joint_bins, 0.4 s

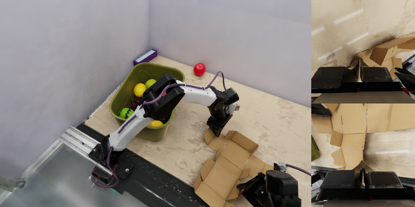R joints 31 37 17 -31 5 47, 160 -193 55, 57 25 -78, -16 -90 -41, 2. L joints -38 135 105 -37 15 -24, 363 -56 17, 12 -44 -89, -33 -86 38, 0. Camera -133 13 741, 55 31 -78, 50 -87 1

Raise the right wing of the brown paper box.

86 181 161 109 87 103 1 128 128 128 128 128 128 0
